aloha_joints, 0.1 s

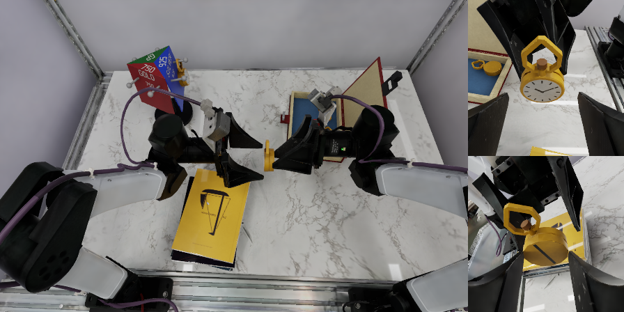R joints 18 97 42 53 -70 35, 280 -33 191, 2 100 0, 80 -2 -60, 51. L joints -25 95 39 57 65 -6, 275 7 189, 1 -100 2, -99 -1 10, 80. Camera -3 24 704, 48 7 -87, 5 -100 -5
[-0.440, 1.660, 0.676, 0.998, 1.128, -0.107, 0.91, 0.315, 1.689, 0.725, 0.927, -1.218, 0.608, 0.58]

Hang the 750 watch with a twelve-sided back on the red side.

[-0.457, 1.673, 0.695, 1.011, 1.118, -0.104, 0.91, 0.315, 1.689, 0.725, 0.927, -1.218, 0.608, 0.44]
